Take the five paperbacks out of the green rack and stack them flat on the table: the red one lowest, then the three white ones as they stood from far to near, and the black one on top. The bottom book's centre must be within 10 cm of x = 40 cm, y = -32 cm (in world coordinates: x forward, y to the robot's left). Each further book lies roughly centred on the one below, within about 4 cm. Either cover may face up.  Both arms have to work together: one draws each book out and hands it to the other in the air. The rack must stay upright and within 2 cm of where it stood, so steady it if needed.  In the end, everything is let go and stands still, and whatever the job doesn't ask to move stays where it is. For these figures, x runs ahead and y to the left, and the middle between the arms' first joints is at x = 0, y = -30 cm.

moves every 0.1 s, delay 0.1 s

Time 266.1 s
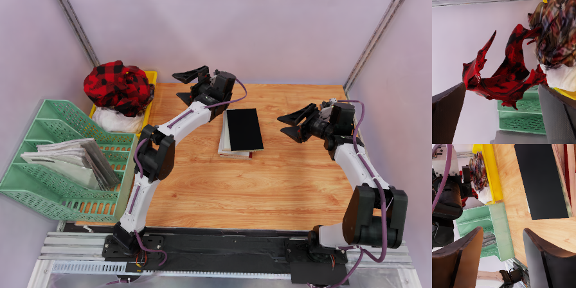C558 R556680385438538568532592478048 L463671422428509569503600491080

hold
hold
hold
hold
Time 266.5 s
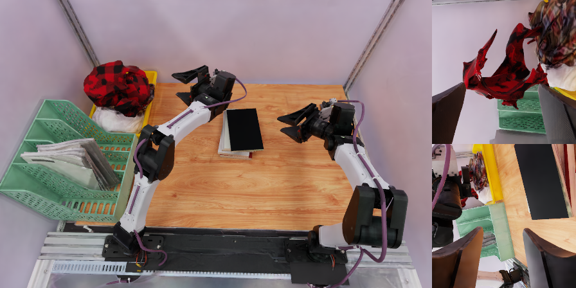C558 R556680385438538568532592478048 L463671421428509569504600491080

hold
hold
hold
hold
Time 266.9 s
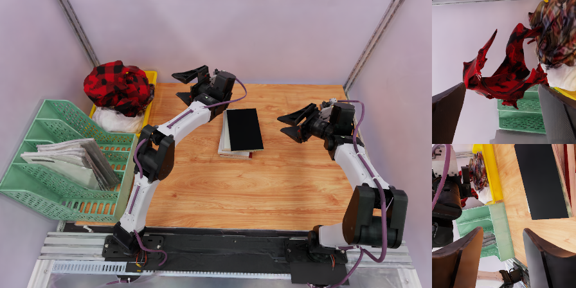C558 R556680385438538568532592478048 L463671421428509569504600491080

hold
hold
hold
hold
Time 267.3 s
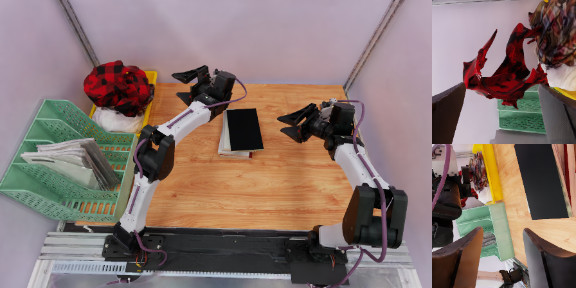C558 R556680385438538568532592478048 L463671421428509569504600491080

done
